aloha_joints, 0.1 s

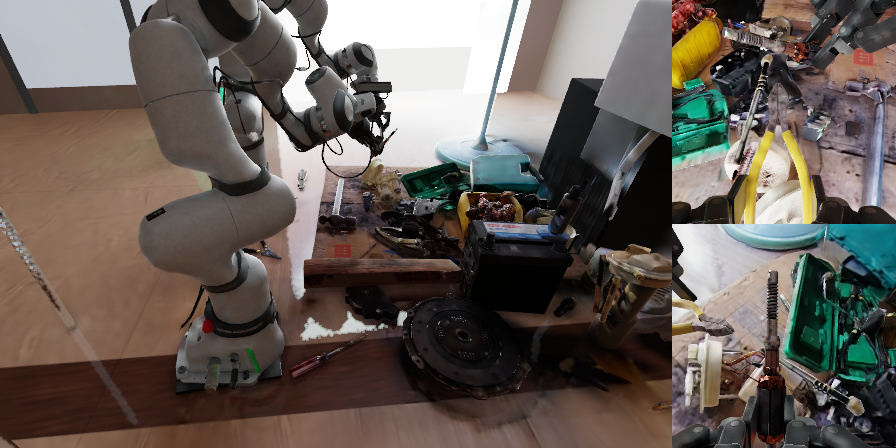R joints -63 -25 116 -130 -9 178 41, 420 208 208, 60 32 -73, 49 -87 3, 23. L joints -2 2 25 -130 -41 106 134, 456 356 198, -2 -69 -73, -100 0 2, 50. Camera 99 -827 642, 14 81 -56, 98 -17 0
[-0.032, 0.035, 0.445, -2.276, -0.718, 1.853, 2.342, 0.56, -1.097, -0.429, 2.022, -2.274, -0.149, 3.107, 0.709, 0.25]

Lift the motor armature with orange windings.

[-0.031, 0.015, 0.440, -2.300, -0.753, 1.871, 2.346, 0.12, -1.085, -0.442, 2.003, -2.236, -0.132, 3.115, 0.720, 0.00]
